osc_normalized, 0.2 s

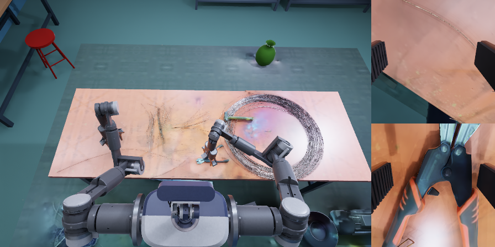R 398 -147 19, -1 -2 -100, 88 47 -2, 73. L 447 420 144, -8 1 -100, 64 -76 -6, 74. Camera -85 7 1345, 49 0 -87, 1 -100 1

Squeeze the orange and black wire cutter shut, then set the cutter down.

[-0.029, 0.082, 0.217, 0.006, -0.004, -0.001, -1.00, 0.000, 0.000, 0.000, 0.000, 0.000, 0.000, -0.98]
